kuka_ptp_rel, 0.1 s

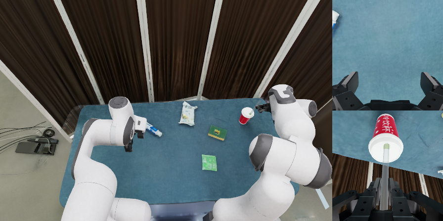R joints -14 12 -13 -120 60 140 38, 612 -466 229, 55 31 -77, -46 89 3, 12. L joints -1 -40 1 -154 0 112 45, 325 247 297, -2 -1 -100, -100 1 2, 85. Camera -95 50 1224, 55 3 -83, 4 -100 -1

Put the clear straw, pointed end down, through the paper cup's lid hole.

R: PTP_REL {A1 -0.01, A2 0.87, A3 0.32, A4 -0.06, A5 1.29, A6 0.72, A7 -1.37}
R: GRIP(11.8)
L: GRIP(85.0)
